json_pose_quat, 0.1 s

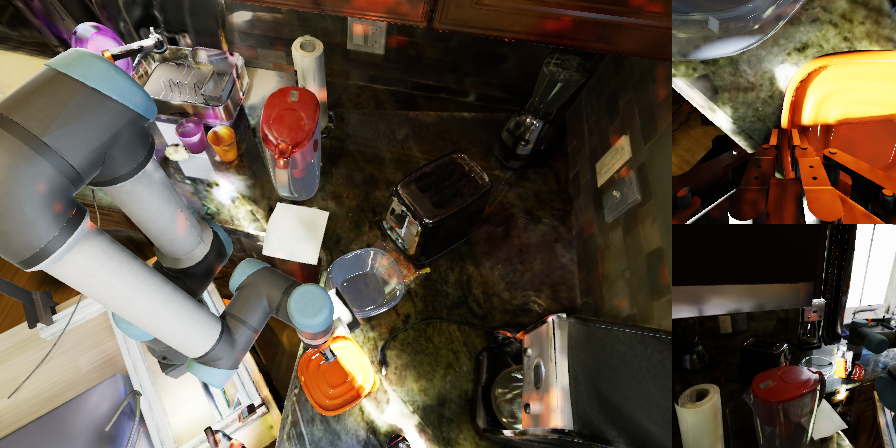R 266 -196 24, 1 0 -100, 0 -100 0, 9. Camera 195 -385 962, 25 41 -88, 85 -53 0
{"arm": {"position": [0.266, -0.196, 0.024], "rotation": [0.001, 1.000, -0.001, 0.006], "gripper": 0.009}}

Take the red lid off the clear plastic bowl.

{"arm": {"position": [0.266, -0.194, 0.023], "rotation": [-0.002, 1.000, -0.001, 0.004], "gripper": 0.000}}
